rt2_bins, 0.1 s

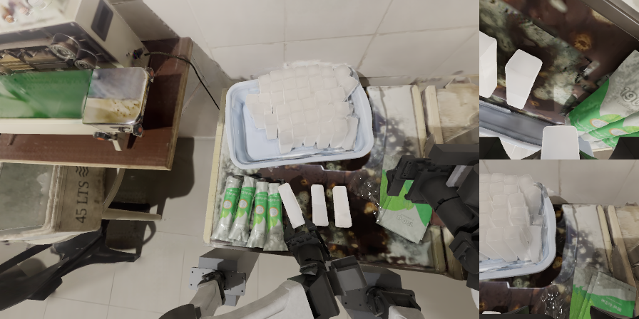R 335 -259 217, 74 -3 -67, -4 -100 1, 74. L 221 -13 116, 52 4 -86, -40 89 -20, 37. Camera 237 40 764, 24 19 -95, 4 -98 -18

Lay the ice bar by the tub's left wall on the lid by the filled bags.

0 128 128 128 128 128 128 0 128 124 119 134 131 116 255
